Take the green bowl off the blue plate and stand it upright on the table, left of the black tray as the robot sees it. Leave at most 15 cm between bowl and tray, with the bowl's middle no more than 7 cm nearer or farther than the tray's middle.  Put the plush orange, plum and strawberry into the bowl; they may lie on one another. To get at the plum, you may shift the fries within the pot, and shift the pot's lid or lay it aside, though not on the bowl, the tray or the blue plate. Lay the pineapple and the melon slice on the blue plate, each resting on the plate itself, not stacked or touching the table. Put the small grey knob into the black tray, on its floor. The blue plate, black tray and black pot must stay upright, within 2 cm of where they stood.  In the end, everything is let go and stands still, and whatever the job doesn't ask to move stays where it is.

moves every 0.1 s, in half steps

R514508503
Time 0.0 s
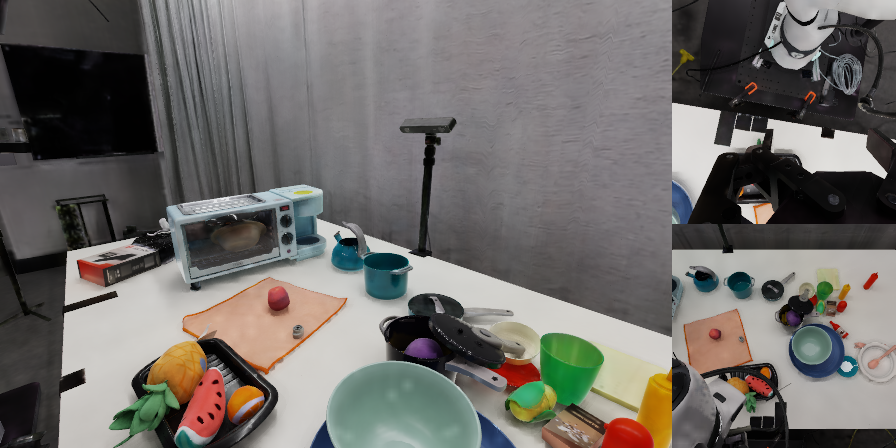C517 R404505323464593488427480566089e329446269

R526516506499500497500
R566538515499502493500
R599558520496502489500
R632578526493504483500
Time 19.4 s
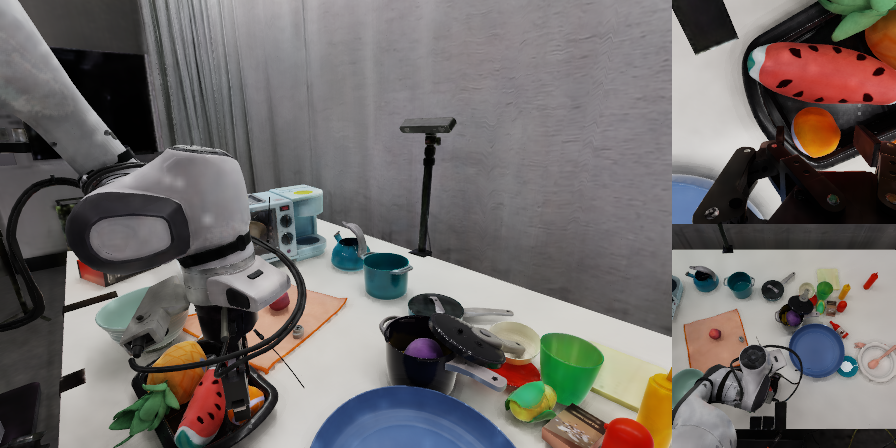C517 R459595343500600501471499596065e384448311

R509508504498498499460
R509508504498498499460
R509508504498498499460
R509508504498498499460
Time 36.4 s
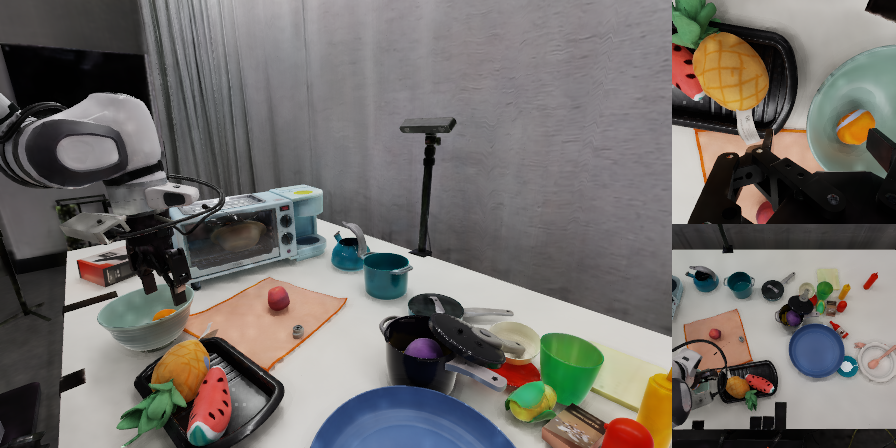C517 R417577379502600499413502549089e361441303

R558506402502416505500
R562506403502422505500
R562506406504430504500
R550506427505448503500
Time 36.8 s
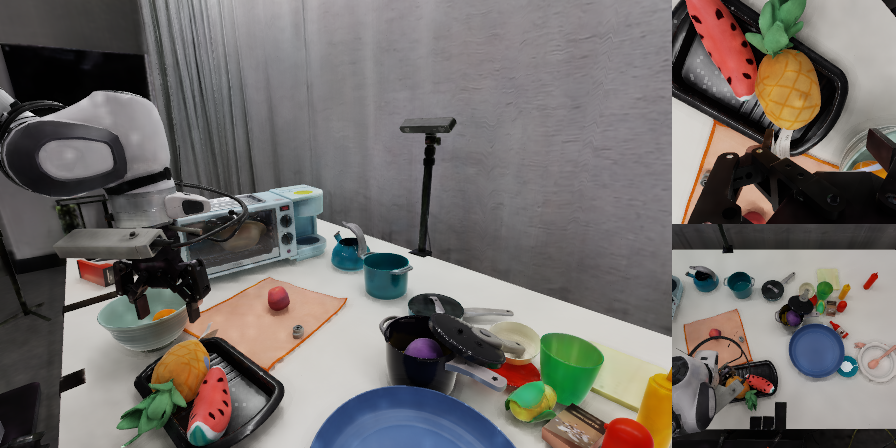C517 R426578364500600498401500514089e361440299

R540504446504462500500
R522502473504476500500
R512500490504486500500
R507500499504492500500
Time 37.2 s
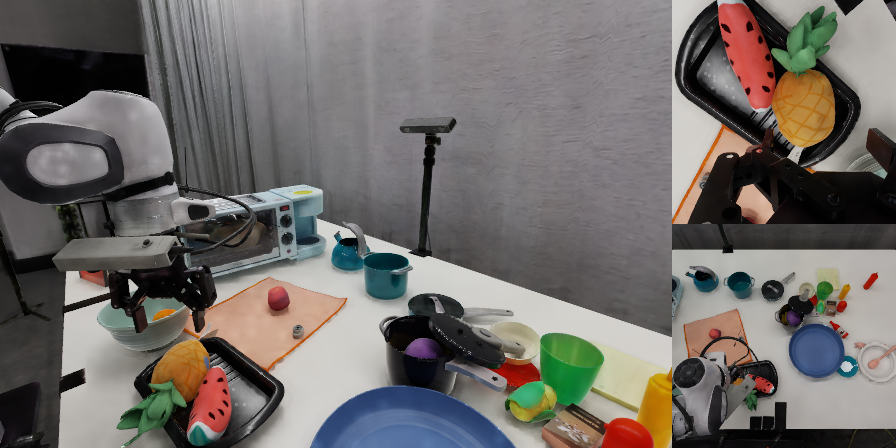C517 R429579359499600498400499503089e362440298

R506498501504494500500
R508498502503496499500
R508498502
R506500501
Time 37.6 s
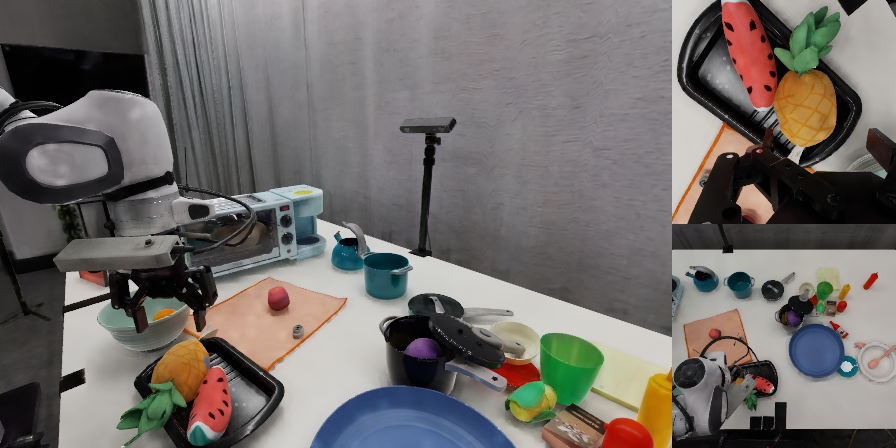C517 R430579359500600499400500502089e361440298

hold
hold
R497500505
R496500504
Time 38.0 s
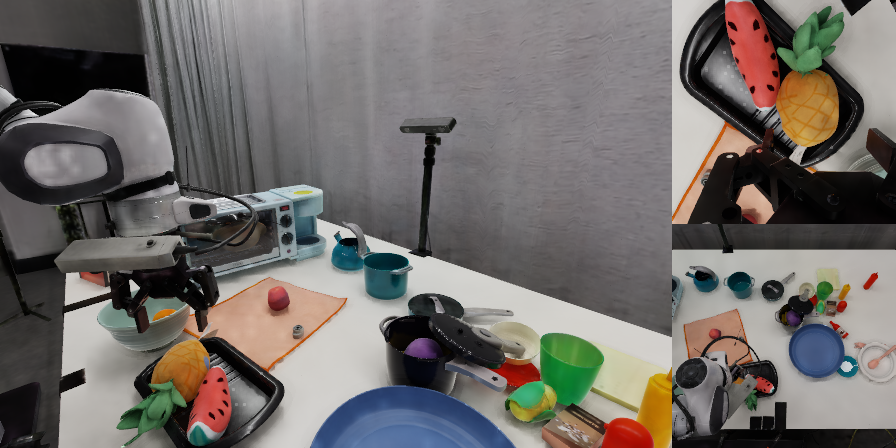C517 R430578359500600499400500501089e361440298

R498500504
hold
hold
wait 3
R503518508503492499500
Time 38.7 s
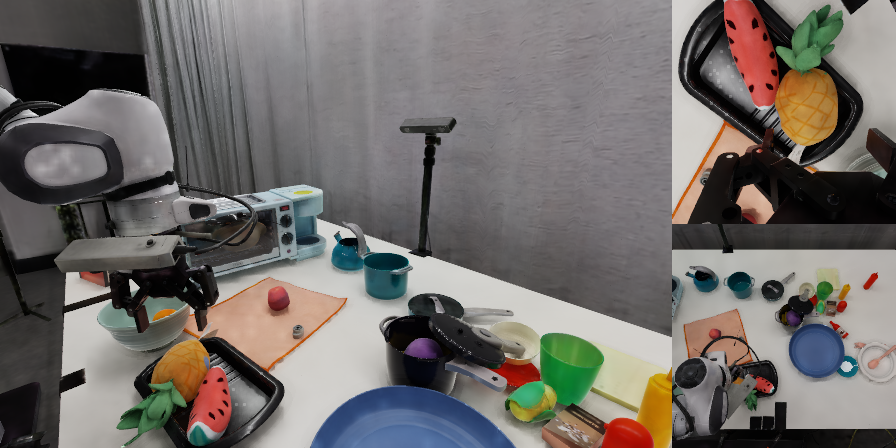C517 R430578359500600500400500501089e362440298

R505534516504484500500
R504568515504482500500
R501596512502484501500
R500600509498490499500
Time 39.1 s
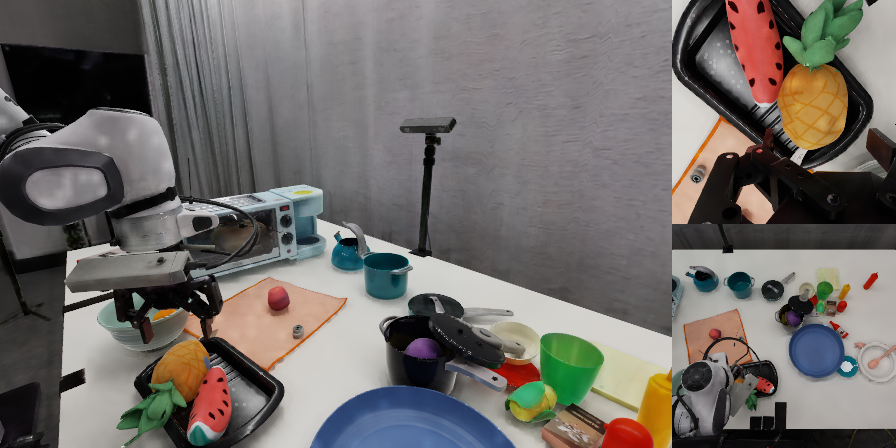C517 R431585360501600503400501494089e365441302

R501592507497494501500
R502574510
R504558511
R503534508497498501500
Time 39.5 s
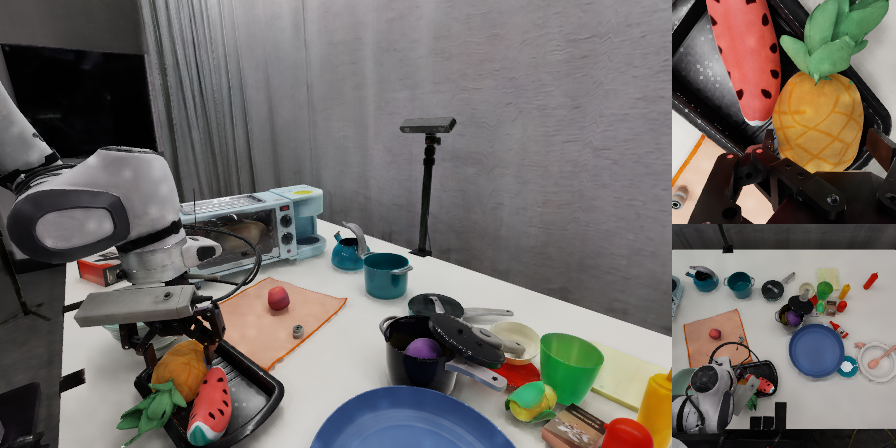C517 R430596360500600502400500493089e372444310

R501514503495498502500
R502504505496498500460
R502502505496498500460
R502502505496498500460
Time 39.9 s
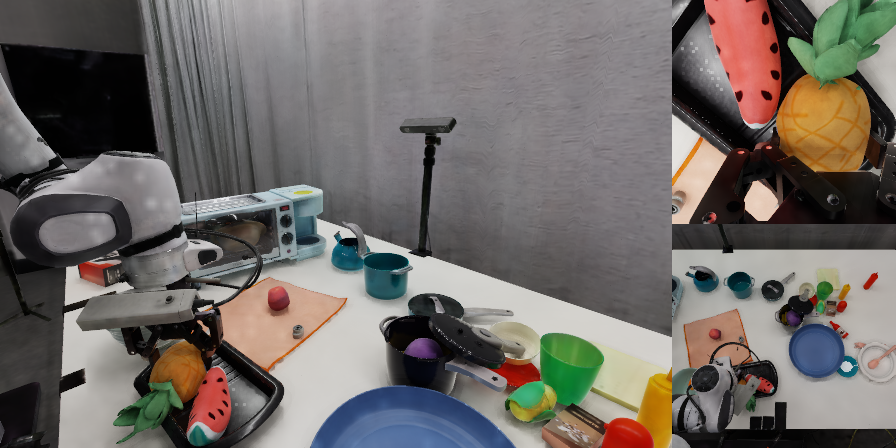C517 R430597360500600502400500493075e373444311

R500502504496498500460
R499504502496498500460
R499504502496498500460
R499504502496500500460
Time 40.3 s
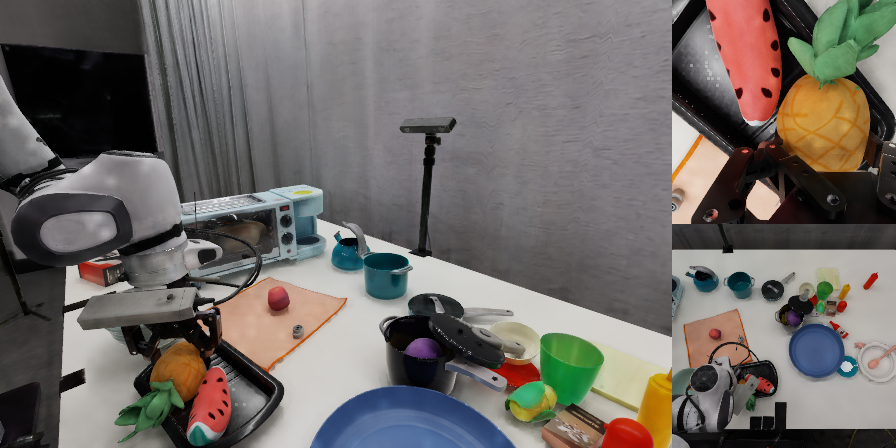C517 R430597360500600501400501492072e373444311

hold
R503504499
R503504499
R504504497
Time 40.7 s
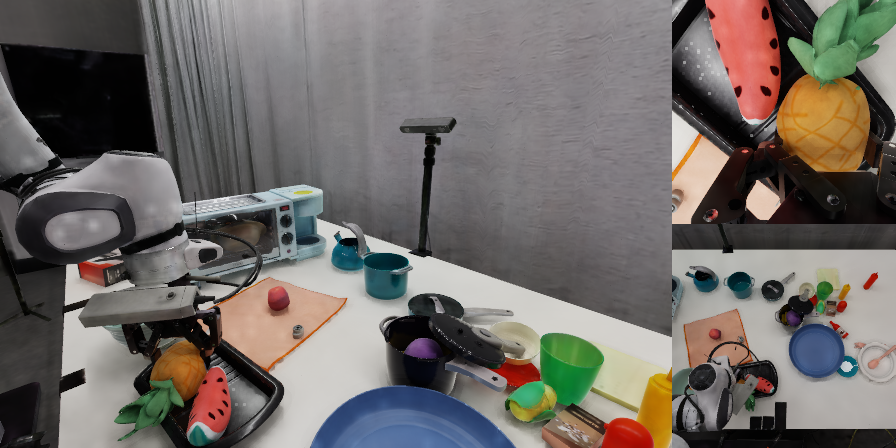C517 R430597360500600500400500492072e373444311

R503502499
R501502498
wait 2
R497482492499500502490
R495464488496500503490
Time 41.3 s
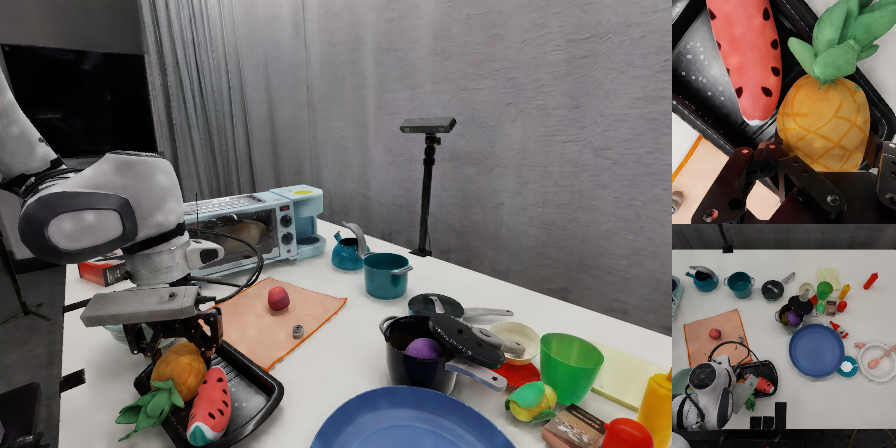C517 R430597360500600499400500493072e373444311

R508420484
R521380486
R552354477
R576346464504496497490
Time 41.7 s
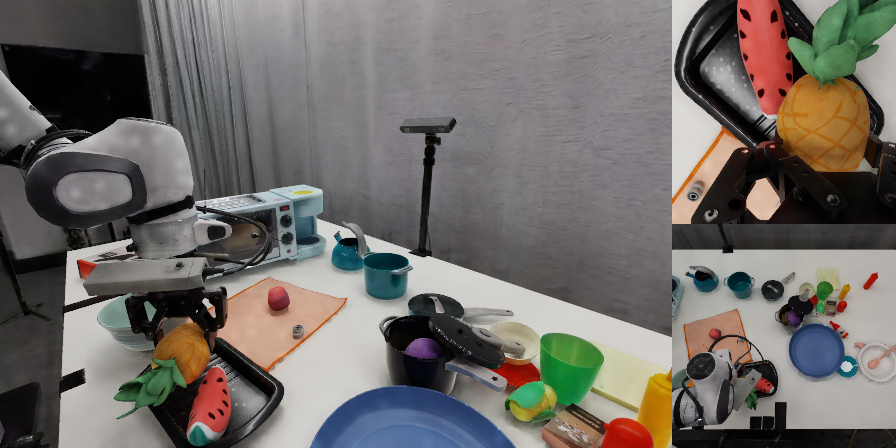C517 R435584358498600496400498493072e369442305

R610382450506496501490
R635422444507498504490
R654462438507498504490
R664488441506496505490
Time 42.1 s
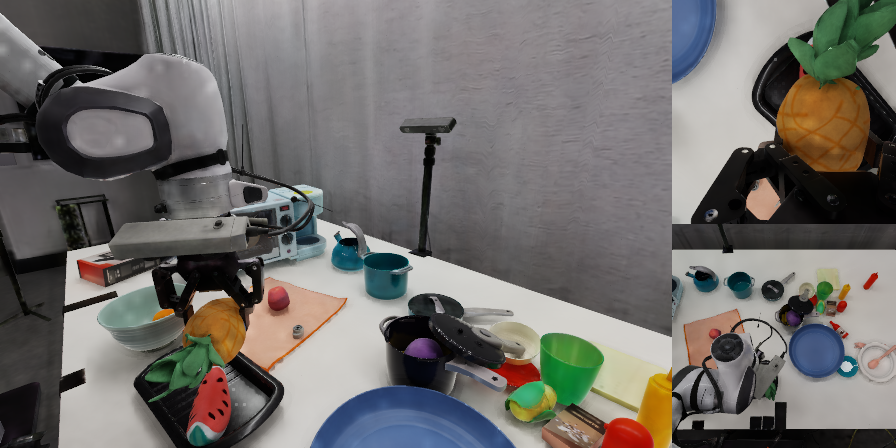C517 R455571347499600498400499494072e369442300

R668502445506496505490
R673508450504494504490
R676508451505494503490
R678506452505494503490
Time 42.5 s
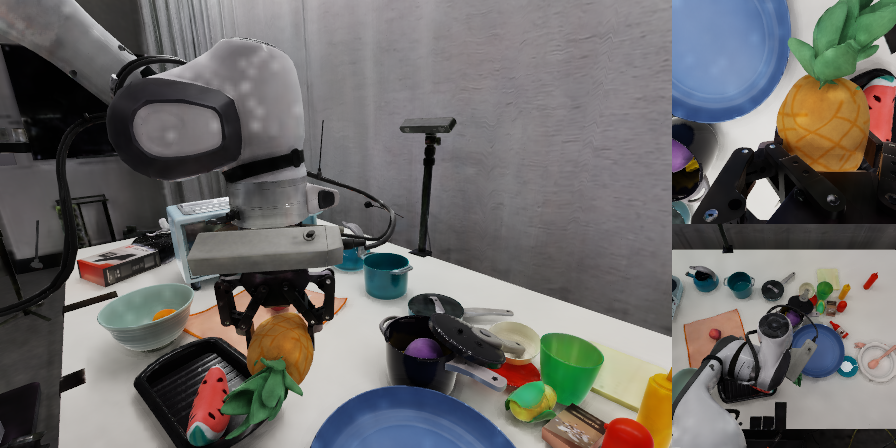C517 R480572336498600498400498494072e382447307

R680510453507494504490
R682514454507494504490
R679534459510494503490
R677554463511494501490
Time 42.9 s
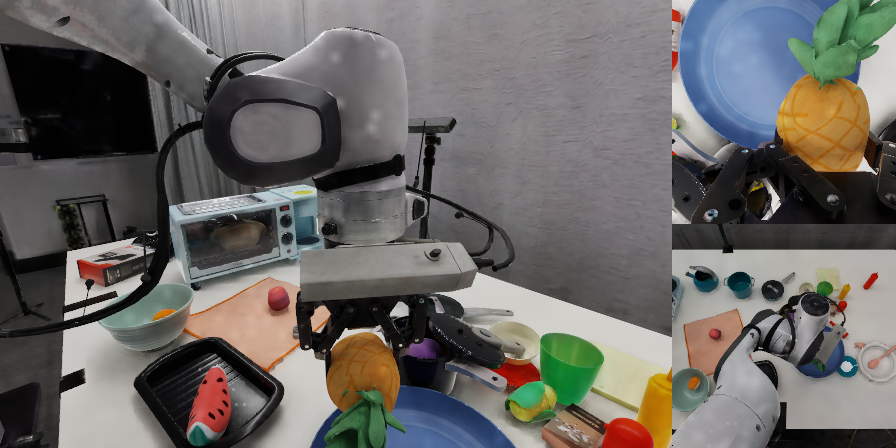C517 R505574326498600498400498494072e399457312

R657586476510496498490
R639610486510496494490
R597606503512496495490
R564592514512496495490
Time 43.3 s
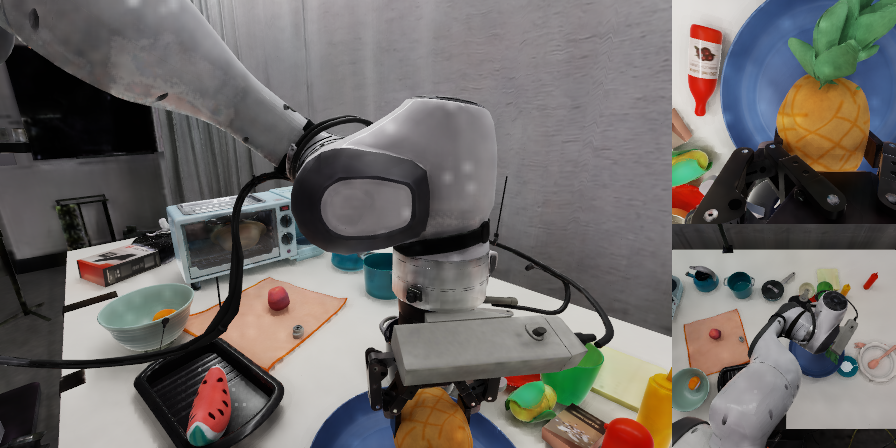C517 R521589320499600497400498493072e413471314

R540560518512496495490
R527534518512498495490
R515506514511498496490
R506492510508498497490
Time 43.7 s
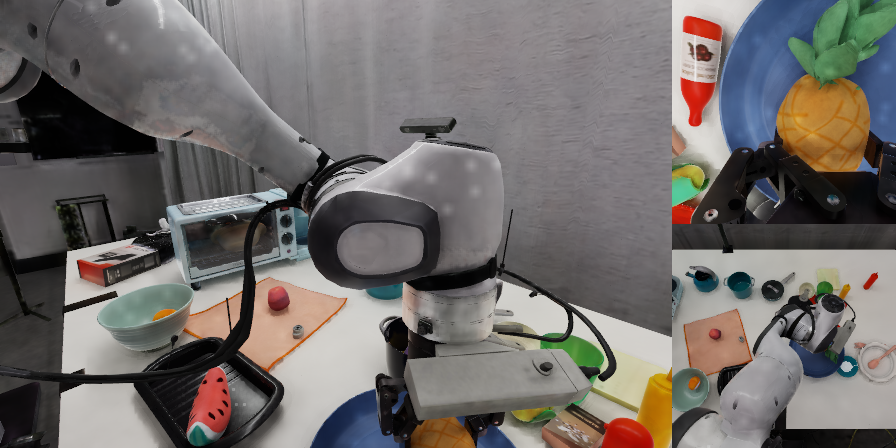C517 R523596320499600496400498493072e417476315

R504494509510498498490
R504494509510498498490
R504494509510498498517
R504494509510498498517
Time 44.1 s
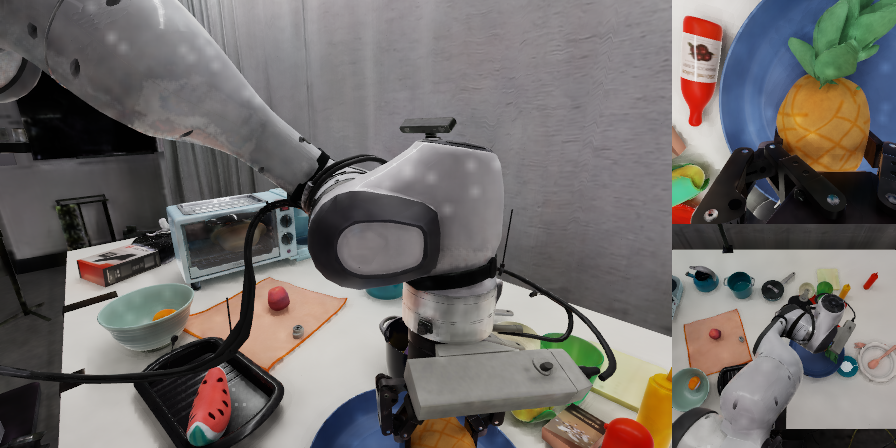C517 R523596320499600496400498493075e417476315

R504494509510498498517
R504494509510500498511
R503494508508500497500
R504492506
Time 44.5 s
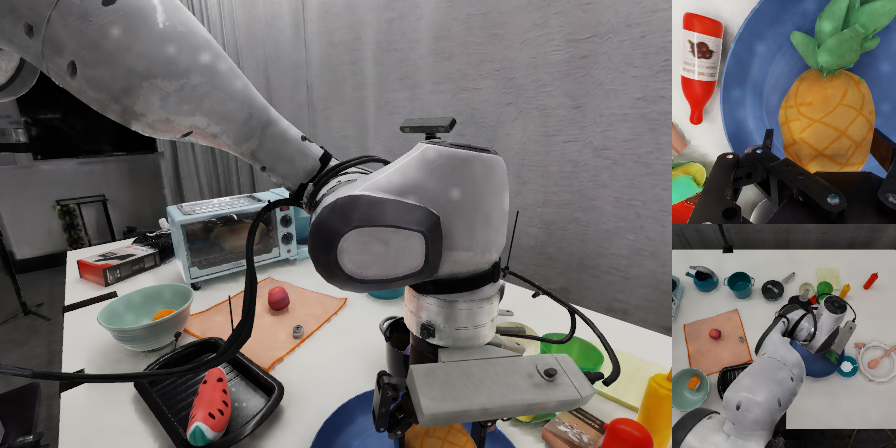C517 R523596321499600499400499492089e417476314

R499492506
R497494505
R496496503
R496500500
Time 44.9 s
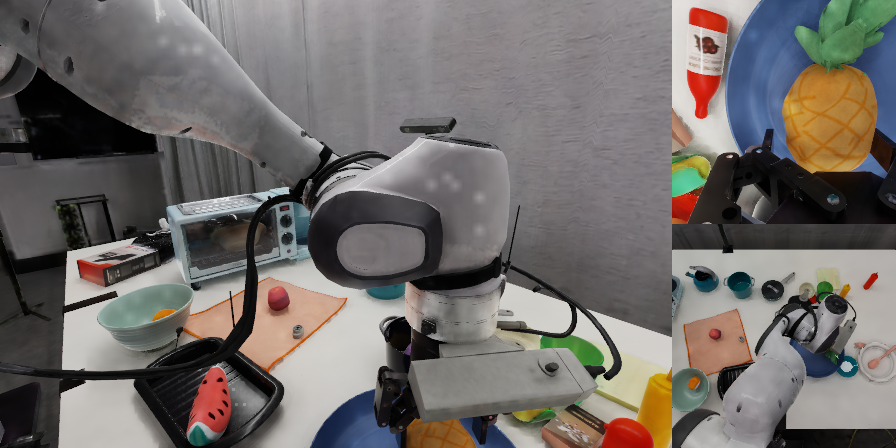C517 R524595322500600501400500492089e417476314

R495502497
R495502497
R495502497
R496500498
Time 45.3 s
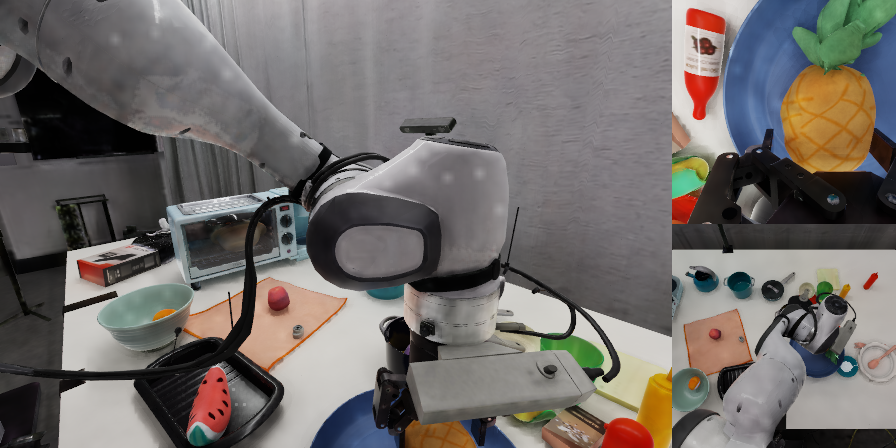C517 R523595322500600501400500492089e417476314

hold
hold
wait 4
R500486500
R500470500500502500500
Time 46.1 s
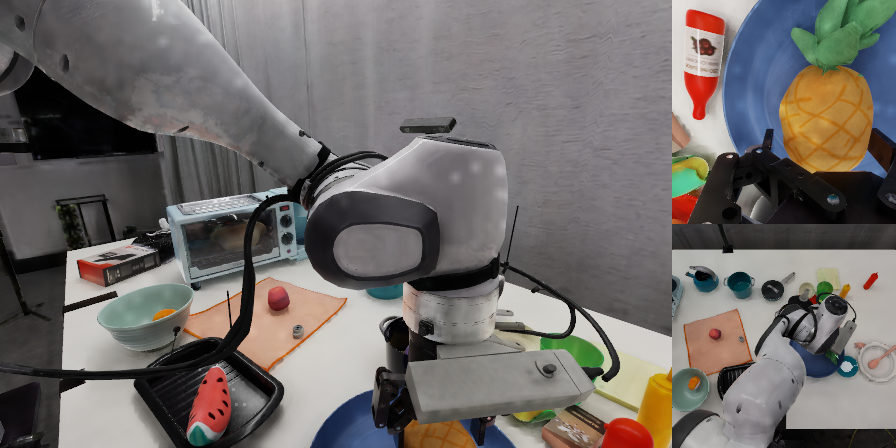C517 R523595322500600501400500492089e416475313

R499426506503520499500
R496388512505536498500
R490378524510560498481
R482380536514574498481
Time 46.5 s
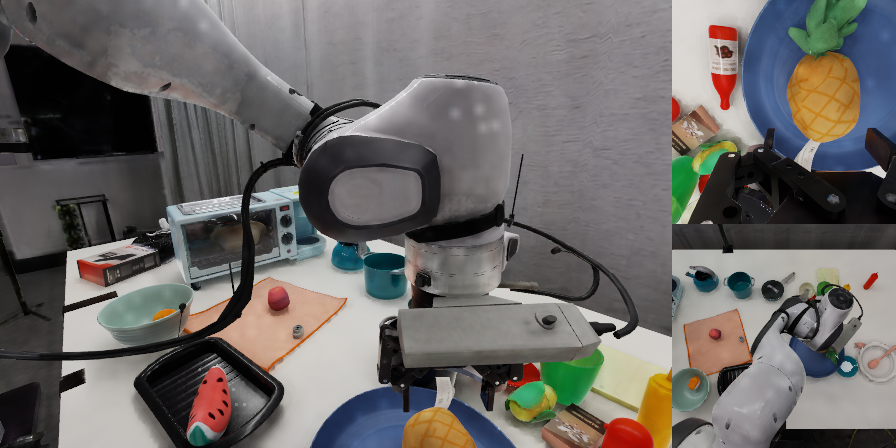C517 R525583323503600504400503506087e413470313

R476416553516584499483
R472448564516588499494
R472480584514590498500
R477498600513590496500
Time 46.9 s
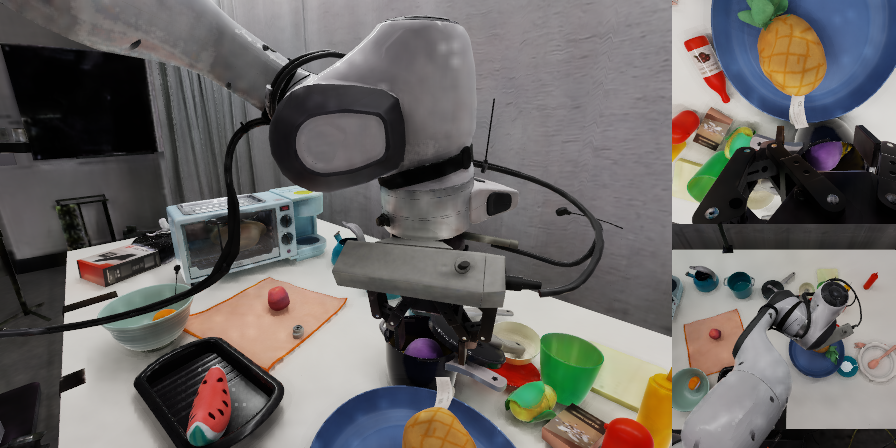C517 R523571335510599512414502551070e406463315

R479504619513584496500
R480504631512578495500
R484502604509558496500
R491500576506542496500
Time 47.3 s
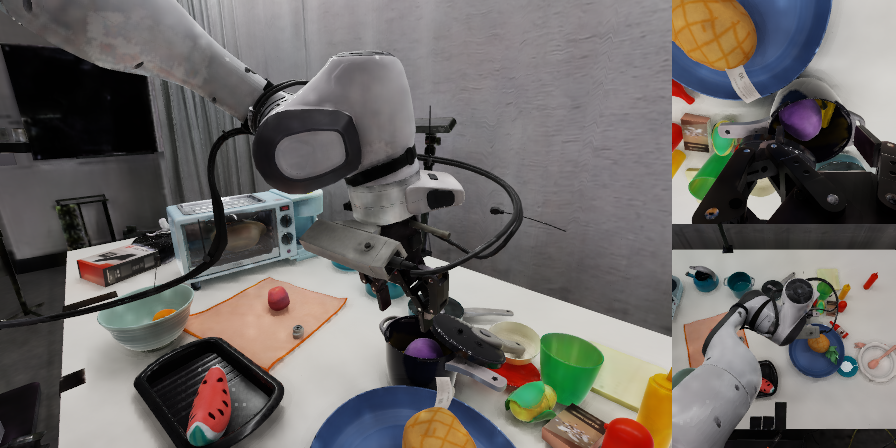C517 R519572355516598514436500577070e401463321

R499498533503526499500
R504498504500516500500
R509500491498510499500
R509500491498508499500
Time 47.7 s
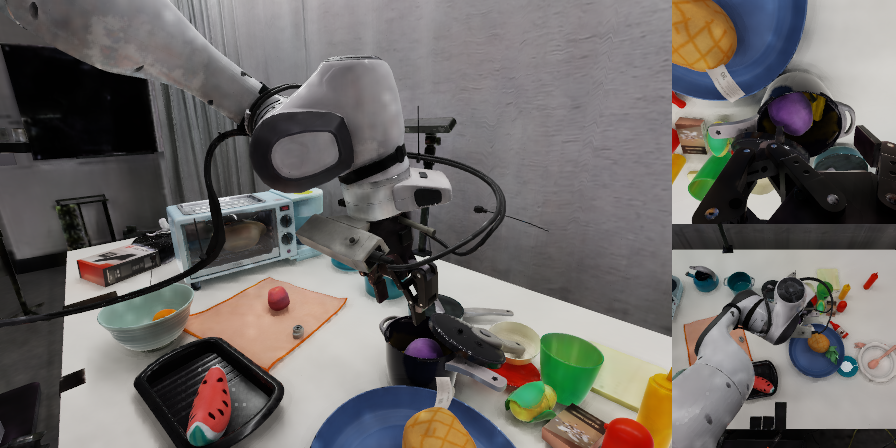C517 R518571358518597514442499581070e400462323

R506500496498506499500
R505502498
R504502500
R504502502
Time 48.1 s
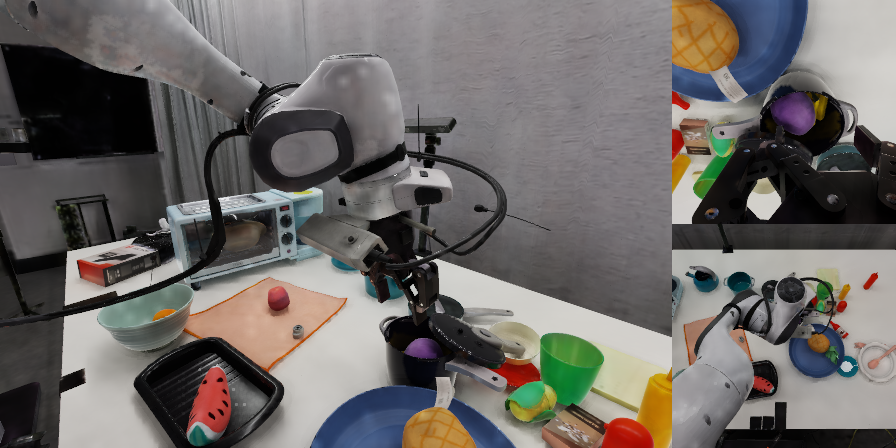C517 R519571358518597513443499582070e400462323

R504504502
R503506499
R503506499
R505504498
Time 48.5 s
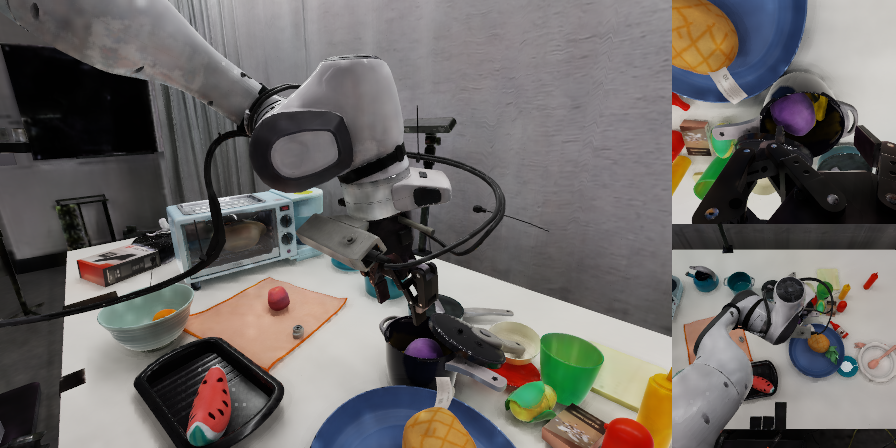C517 R519572358518598513444500583070e400463324

R504502500
R504498502
R504498502
R504498502
R504498502
R504498502
hold
